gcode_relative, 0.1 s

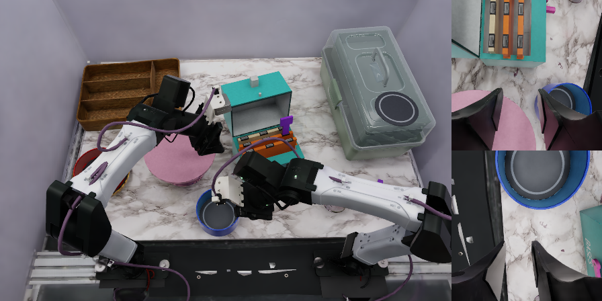R 111 -23 141, 0 48 -88, 100 2 2, 30. L 286 58 209, 14 -81 -57, -94 -30 18, 41. Camera -156 38 956, 48 0 -88, -1 -100 -1

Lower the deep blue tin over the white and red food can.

T1 G91 G1 X-4.8 Y14.8 Z-7.0 A0.0 B0.0 C2.4 S30.2
T2 G91 G1 X0.2 Y-0.4 Z-0.5 A-0.2 B0.0 C-0.1 S42.0
